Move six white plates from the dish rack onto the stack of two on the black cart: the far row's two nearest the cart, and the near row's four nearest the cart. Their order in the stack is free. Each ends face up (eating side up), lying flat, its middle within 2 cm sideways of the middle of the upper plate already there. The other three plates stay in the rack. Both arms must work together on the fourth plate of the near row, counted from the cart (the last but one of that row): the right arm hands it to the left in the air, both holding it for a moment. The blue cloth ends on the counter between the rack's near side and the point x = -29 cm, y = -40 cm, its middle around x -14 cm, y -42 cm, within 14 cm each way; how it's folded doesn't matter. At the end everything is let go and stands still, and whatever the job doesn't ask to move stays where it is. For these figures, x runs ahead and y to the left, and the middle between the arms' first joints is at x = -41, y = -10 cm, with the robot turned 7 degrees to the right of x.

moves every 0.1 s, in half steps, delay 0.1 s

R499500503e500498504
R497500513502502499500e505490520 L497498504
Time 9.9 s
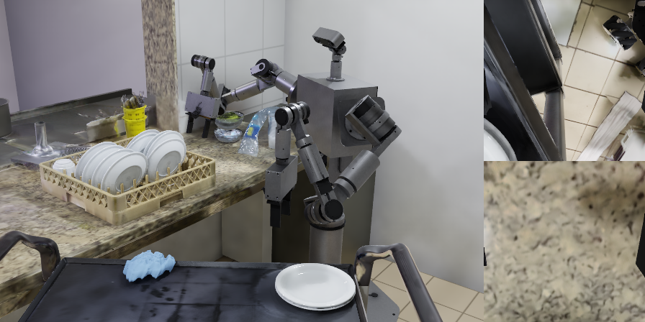C520 R452677814480597486415490552072e475659867 L529676606500600501540499592072e560661590

R492498529502504499500e508480538 L497498504
R488494542502506499500e516468557
R486490552503508496500e519454569
R483482560504510498500e523438576
R481474564504512498500e527422580
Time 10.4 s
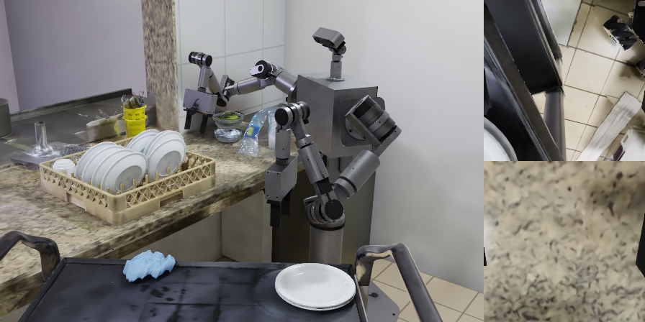C520 R449675823480597487418491557072e479650880 L529676606500600501540499592072e560661590

R481464564505512497500e531404579
R480452557504512500500e532386571
R476440546504512503500e532370558
R475432531504510503500e529358539
R474426511505508502500e522348518
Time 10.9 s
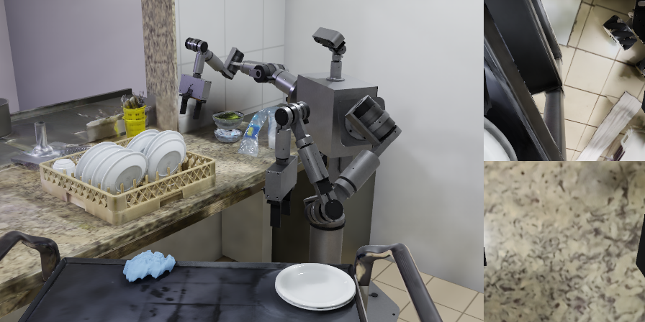C520 R442660836478597489426490566072e486622897 L529676606500600501540499592072e560661590

R473426487504506503500e514344493
R471426461e510346470
R475438432503500501500e498350443
R476450409501500502500e490364422
R480464387500496500500e481382402
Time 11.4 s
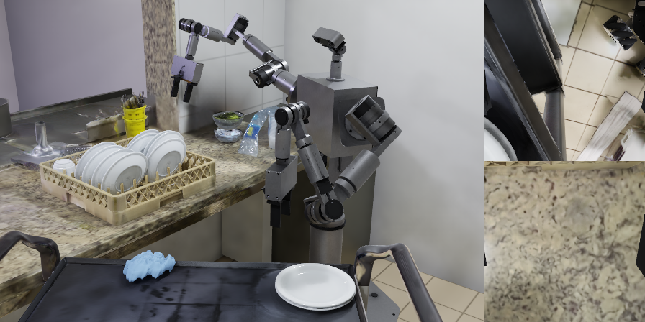C520 R433640824474596489429489569072e489582890 L529676606500600501540499592072e560661590

R486482370499492498500e474402387
R494504360498492496500e470424379
R504522357499492494500e465444374
R513536359497492490500e466464376
R520546367495492489500e469480386
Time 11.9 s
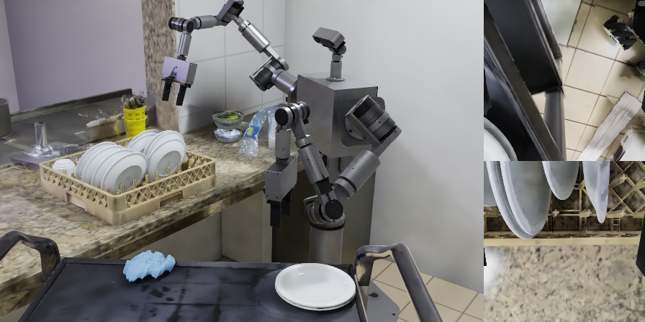C520 R431637785477596483424494565072e482559861 L529676606500600501540499592072e560661590

R525552382495492489500e473494399
R528552401497494490500e477502411
R527548421500496491500e481508427
R521536444499498494500e487508448
R512524471e493504472
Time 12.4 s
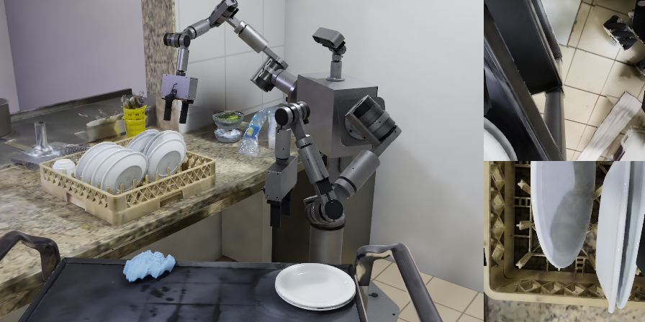C520 R437647756486596477421503561072e476558837 L529676606500600501540499592072e560661590

R506512495e497502490
R502506504
R500506504
R500506504
R500504504
R500504504
R502504504
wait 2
R497512499499498498462
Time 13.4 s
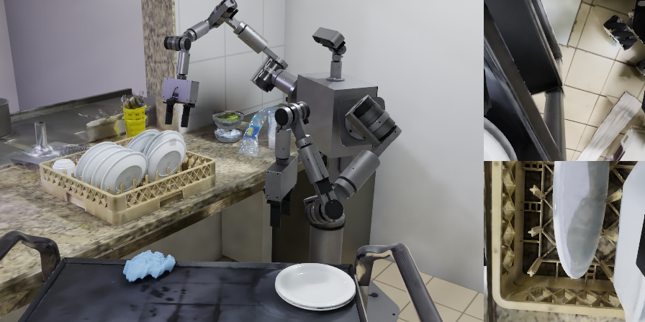C520 R438649753487596476421504561072e475558834 L529676606500600501540499592072e560661590

R496524497500498500462
R496528497502498499489
R498528496
R498528496
R496528497
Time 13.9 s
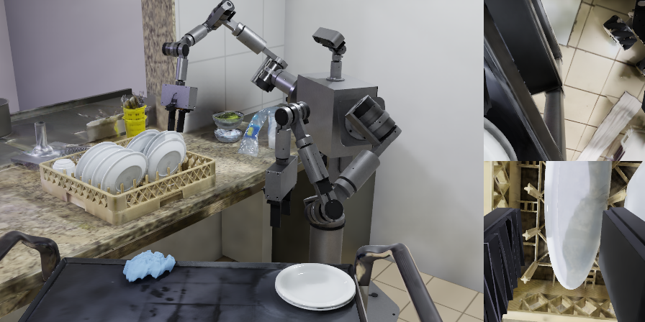C520 R437655753488596477420505560036e473561832 L529676606500600501540499592072e560661590

R496528497500498500500
R499520498
R499520498
R497524495
R500524496
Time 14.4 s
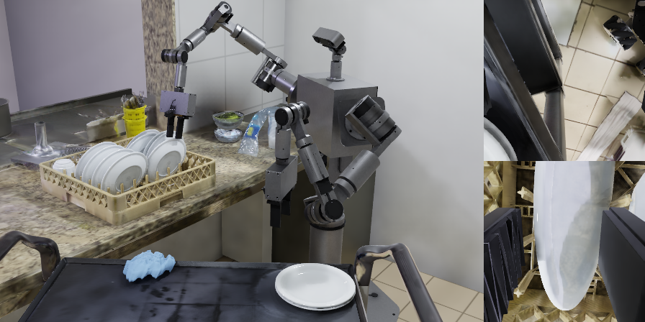C520 R436661752488596476420505559036e471563830 L529676606500600501540499592072e560661590

R500522496
R498520496
R498518496
R498516496
R499516498
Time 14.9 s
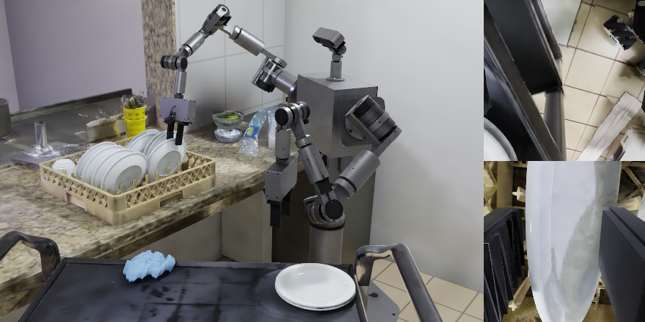C520 R436667751488596476419504559036e469565828 L529676606500600501540499592072e560661590

R499514498
R499512498
R499510498
R500506500500500500465
R500502500500500500465
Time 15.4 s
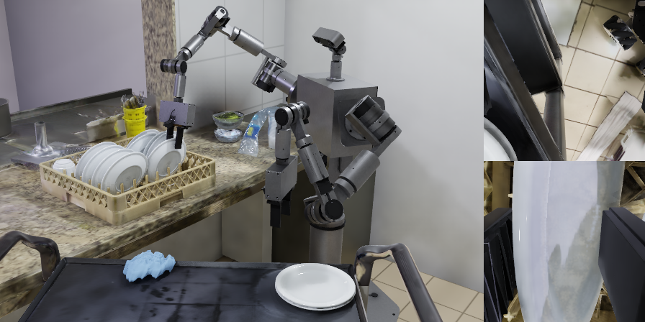C520 R435670750488596476419505559022e468566827 L529676606500600501540499592072e560661590

R500500500500500500492
R500500500500500500493
R500500500501498502493
R500500500501498502493
R502488499
R504476498
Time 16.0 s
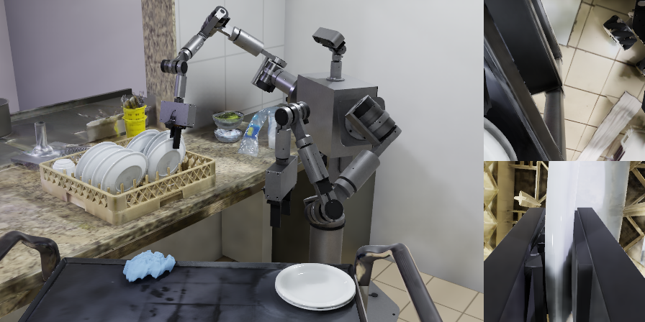C520 R436670749488596476419505559008e468566826 L529676606500600501540499592072e560661590

R503472496
R501480497
R501492497
hold
hold
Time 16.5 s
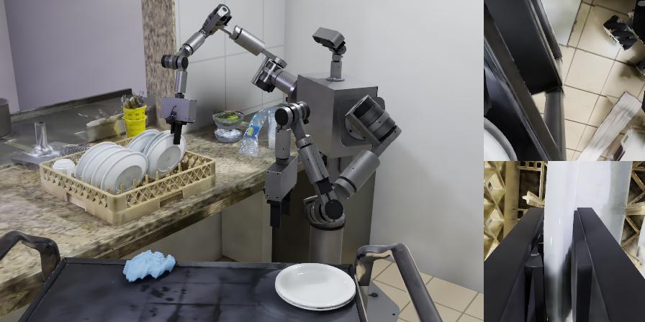C520 R437666749488597477419504558008e470564826 L529676606500600501540499592072e560661590

hold
R500488496e503496496
R503456480e512488487
R510418463503500501493e522478477
R522388455e532470470
R537370450501500502493e541464470
R547366456e545464468
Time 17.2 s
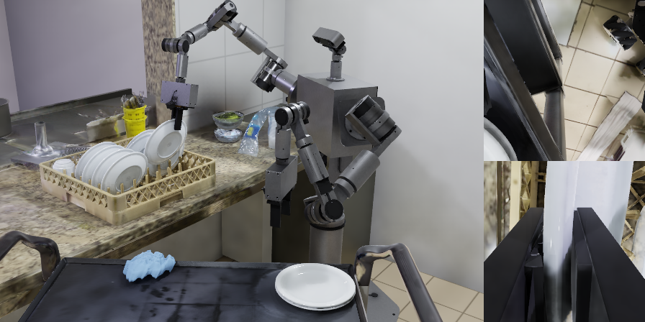C520 R440646743488597479419503559008e475559822 L529676606500600501540499592072e560661590

R556378465501498502493e545466473
R550402475502496499493e536474477
R532442484e522486486
R512480494e510494497
R502496499
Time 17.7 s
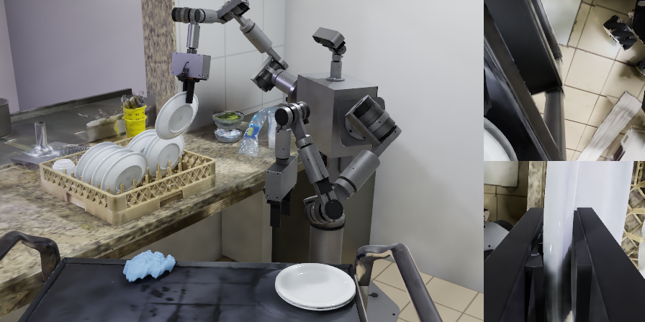C520 R452622735489597480418502557008e484553816 L529676606500600501540499592072e560661590

hold
hold
hold
R496504500499500503493e501500502
R479510499498494510493e496500506
R459516498500488518493e492504511
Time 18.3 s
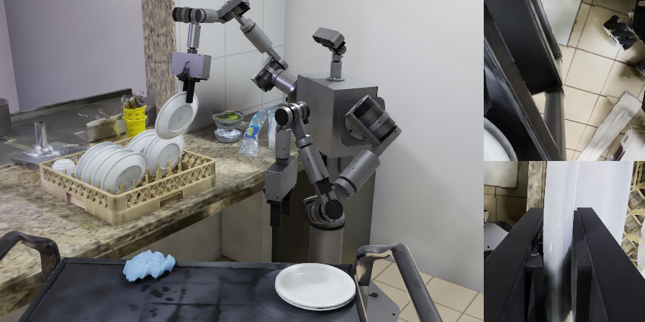C520 R451622735487597480417501556008e484553817 L529676606500600501540499592072e560661590

R443520498500482527493e487508514
R433522496498474532493e484508522
R426520491499468538493e484510526
R427516485500462545493e482512527
R435508477499454547493e481512532
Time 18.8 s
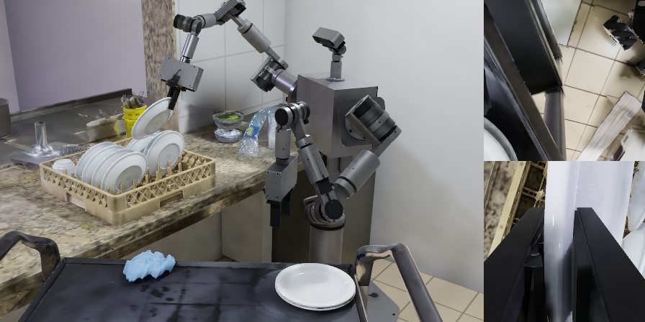C520 R433627733463589473410473535008e480555821 L529676606500600501540499592072e560661590

R446500469500448549493e481514532
R464492460499444552493e481514532
R487486453499442552493e483516533
R507478447499440552493e482516531
R527476448499440547493e486516530
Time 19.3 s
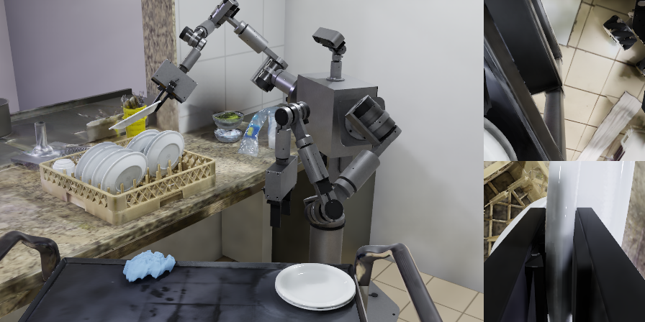C520 R423625721445564446429431490008e475559830 L529676606500600501540499592072e560661590

R544478455499444546493e488514529
R556478460498448541493e489514526
R562482468498454537493e491512522
R554486477497464529493e494510519
R545492486499472521493e496508513
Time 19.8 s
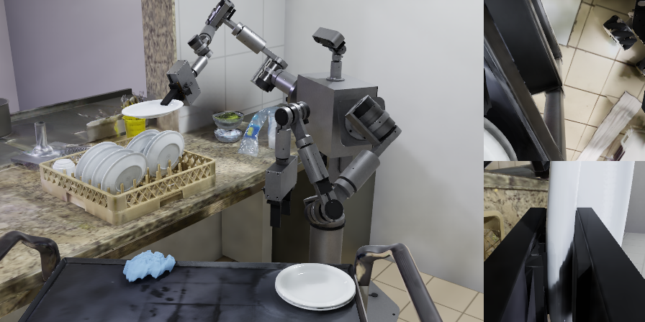C520 R436619710458543420474410465008e472562837 L529676606500600501540499592072e560661590

R526496494499484512493e497504508
R508498498e499502503
hold
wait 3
L488498508499504503500e493498504
L451488532497514513500e474492515
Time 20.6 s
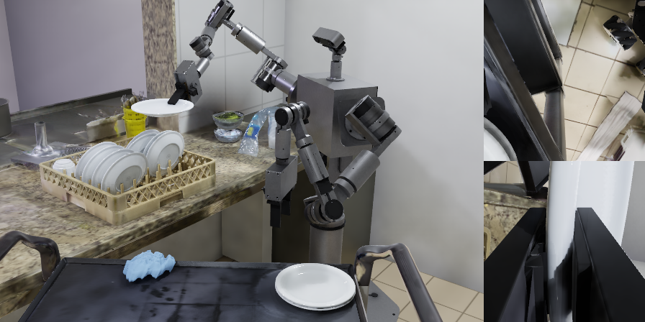C520 R441618708464539415485408464008e472563839 L528676606499600501541499591072e559660591

L407474561494526528500e448482531
L372454588489538539500e429470545
L348430615482550549500e415454557
L340400640475558557500e409440569
L348372660470562565500e412430578
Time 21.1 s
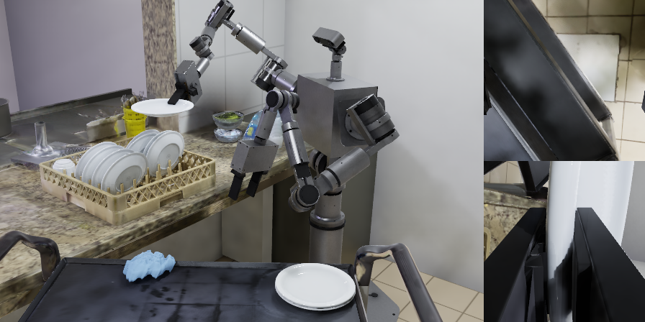C520 R441618708464539415485408464008e472563839 L496663629464593497565527571072e544652601

L369352674463562568500e421422583
L401340680459560570500e433418584
L437342676457556566500e448422578
L468360658460546558500e463428568
L490394622469532545500e475444553
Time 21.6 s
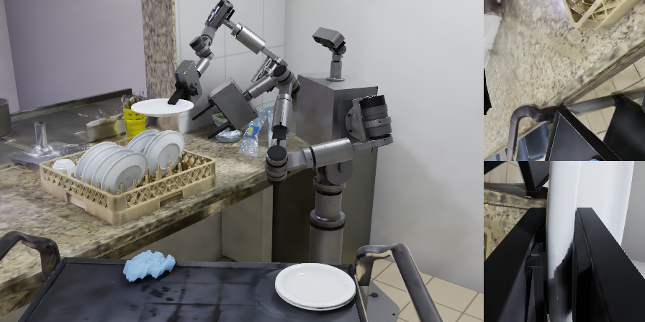C520 R441618708464539415485408464008e472563839 L468623676416553505554584512072e526633621

L500438572482518527500e487468531
L502476526494508510500e496490511
L502496504
hold
hold
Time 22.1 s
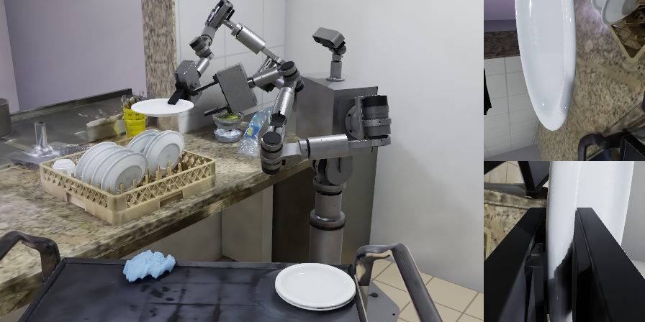C520 R441618708464539415485408464008e472563839 L467611689409539511539592495072e523627628

hold
L480508505e500504500
L437524514e503514496
L410538512499498498500e504520495
L428536503e504516498
L470518499e502506499
L497504499
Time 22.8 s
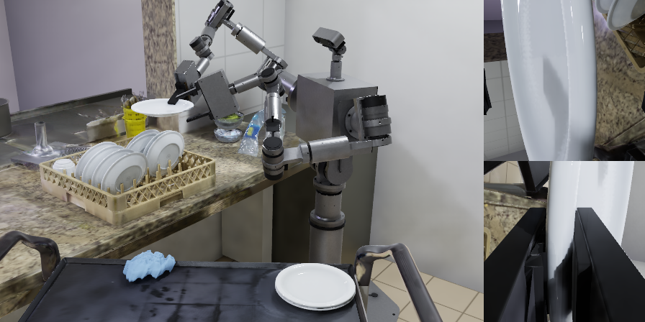C520 R441618708464539415485408464008e472563839 L452617692409539510539592495072e523630627

hold
hold
hold
L500500500498500501460
L499500498498500501460
L499500498500500500460
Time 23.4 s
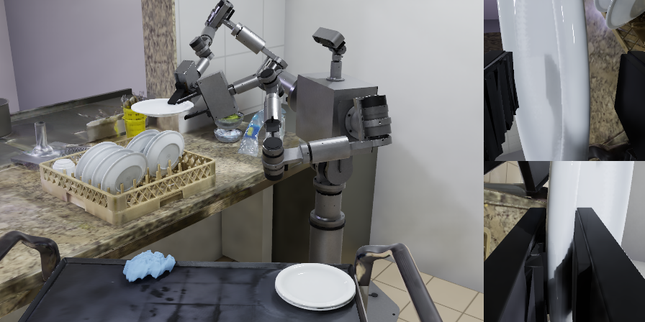C520 R441618708464539415485408464008e472563839 L452618691409540510539592495041e523630627

L500500500500500500465
L500500500500500500489
L500500500500500500493
L500500500500500500493
L500500500500500500493
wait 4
R500500500500502500540
R500500500500502500540
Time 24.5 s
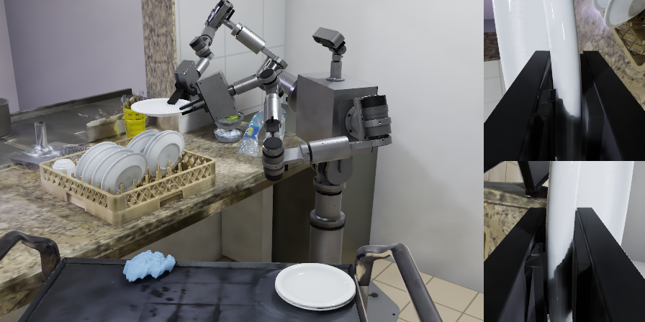C520 R441617708464539415485408464018e472563839 L452619691409540510540592495008e523630627

R502500499501498502523
R500500500500500500505
hold
hold
hold
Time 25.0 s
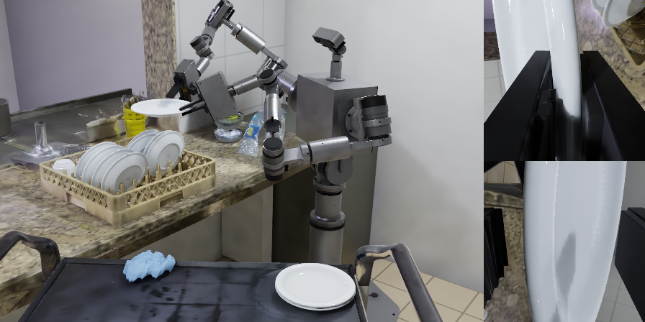C520 R441617708464538415485408465052e472563839 L452619691409540509540591495008e524630627

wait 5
L498504496e499498498
L498514487502496495493e501498493
L499530471504488489493e503496487
L499544458507484487493e505498479
L499556445508480485493e508498471
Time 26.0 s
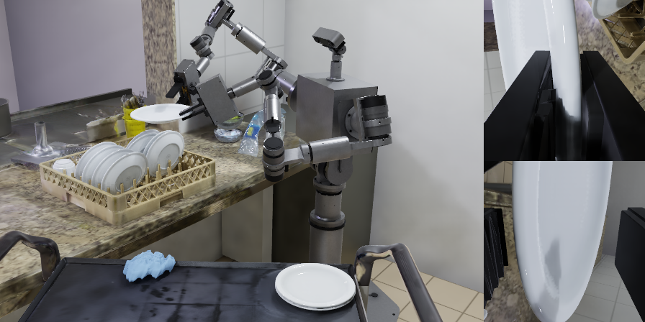C520 R441617708464538415485408465052e472563839 L452624687411545505545589499008e524630625

L501566428509472482493e508496467
L507574416510466479493e510496463
L512582404511462477493e515496459
L521586391511458478493e518494452
L531588381510452479493e521494449
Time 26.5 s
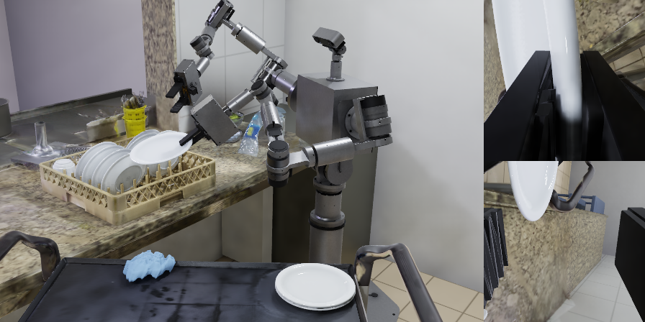C520 R441617708464538415485408465052e472563839 L454644665423561485557578525008e527629615

L542588371509446478493e522492451
L555584365508442480493e526492449
L568578360504440482493e529492447
L580572356501438484493e530490449
L589562358497434486493e533490450
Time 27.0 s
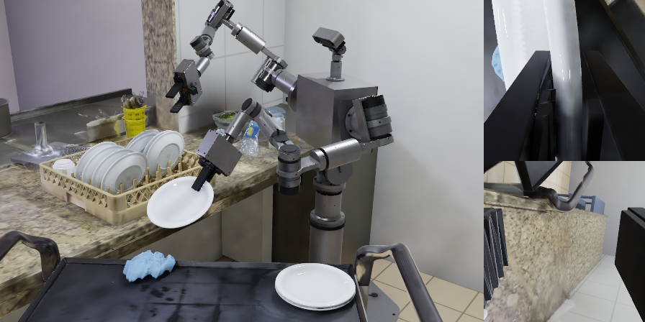C520 R441617708464538415485408465052e472563839 L470666629453576455546565560008e534627601

L599552364494434488493e533490454
L607544371493436490493e536488452
L614534379489436492493e537488454
L616520389485438492493e536488460
L616512401483442493493e536488464
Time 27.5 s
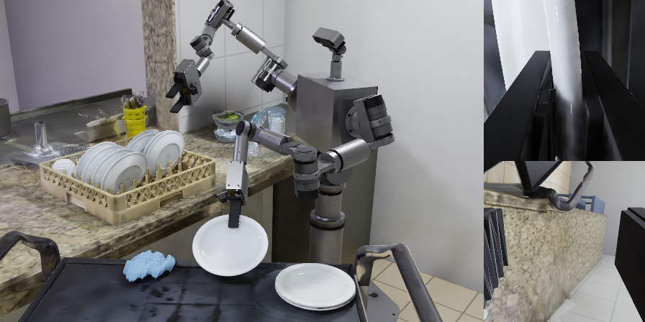C520 R441617708464538415485408465052e472563839 L499678594496574433508567574008e543624589

L610504413482448496493e536490466
L605498424480452497493e534490469
L596494438480456497493e530490476
L586490449482462496493e528490479
L572488461484470495493e522490482
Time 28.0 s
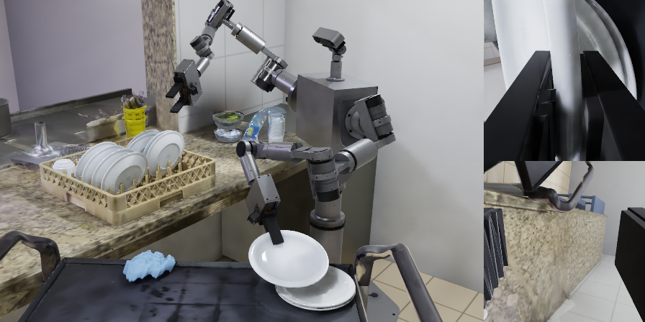C520 R441617708464538415485408465052e472563839 L527678574532561428478579557008e552621581

L557490471487476496493e518492486
L542492481490484498493e515496490
L525494487495492498493e510498493
L509498495e504498498
hold
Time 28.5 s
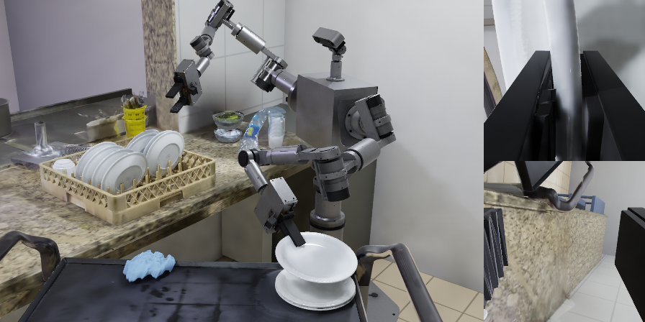C520 R441617708464538415485408465052e472563839 L539676568546553429472585545008e556619578

hold
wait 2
L502512499
L502524499
L503528501
L503528501
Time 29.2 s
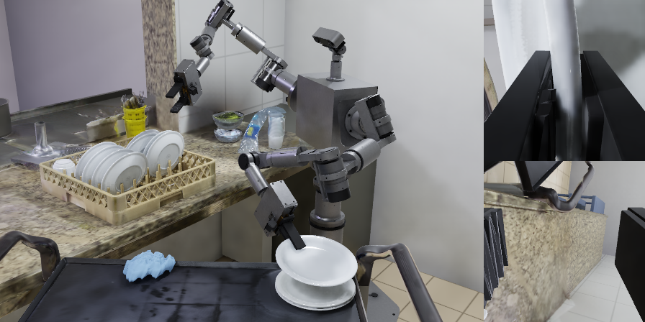C520 R441617708464538415485408465052e472563839 L539679568545553429472585545008e556620578

L500518500500498500493
L500518500
L502524499
L502526499
L502526499
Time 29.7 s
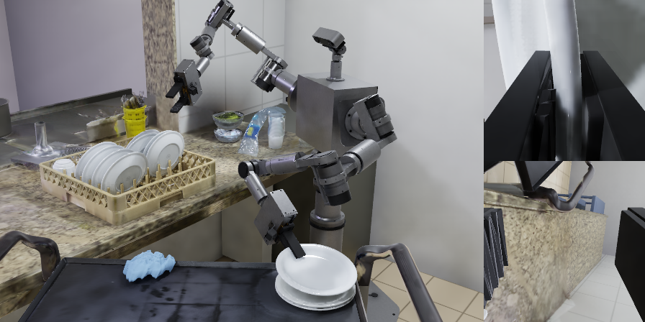C520 R441617708464538415485408465052e472563839 L539685568546553429471585545008e555623579

L503518501
L503512501
L500512500
L501502497498500501515
L502492495498500501515
